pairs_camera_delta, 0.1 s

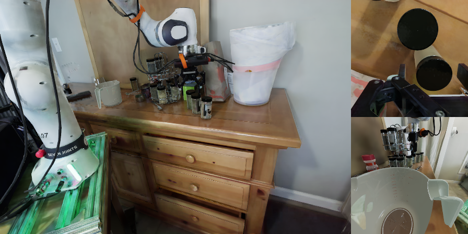R 73 -114 817, 11 88 46, -99 8 8, 72. Camera 364, -11 -88 -46

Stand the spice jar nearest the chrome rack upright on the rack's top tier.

position x=-1 y=+0 z=+0 rotation rx=+0.0 ry=-0.1 rz=+0.0 grip=-4
